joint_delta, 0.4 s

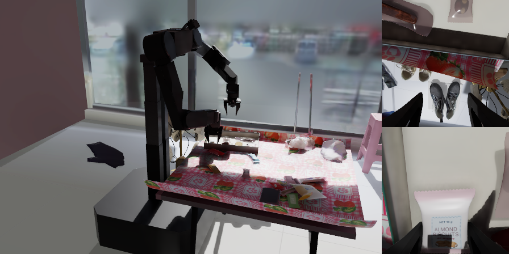R joints -14 -7 70 -68 -6 31 72, 284 155 22, -3 11 -99, 99 15 -1, 50. L joints 18 -67 -57 106 36 -32 -58, 348 340 144, 0 0 -100, -97 -24 0, 52. Torso joints 100. Base. Camera 745 -1612 778, -30 89 -34, 95 32 0

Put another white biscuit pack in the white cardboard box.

R498500500501500500500511 L500500500500500500500501 B500500500
